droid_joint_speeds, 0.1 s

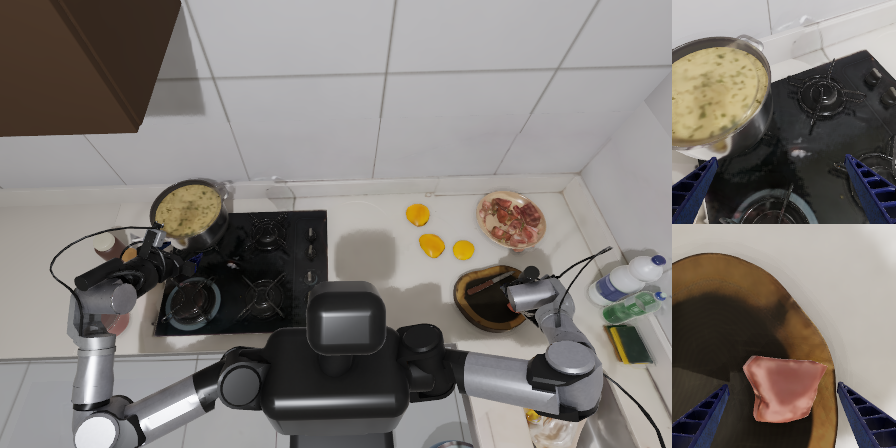R joints 115 -87 -91 -115 -91 44 -26, 211 -603 59, 22 -34 -91, -85 -53 -1, 87. L joints 56 77 86 -114 122 62 111, 346 423 282, 75 -29 -59, -37 -93 -2, 103. Camera -128 -6 1214, 50 -1 -86, -3 -100 -1

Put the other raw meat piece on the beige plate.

[0.00, 0.01, -0.01, 0.00, 0.00, 0.03, 0.02, 0.25, 0.00, 0.00, 0.00, 0.00, 0.00, 0.00, 0.00, 0.00]
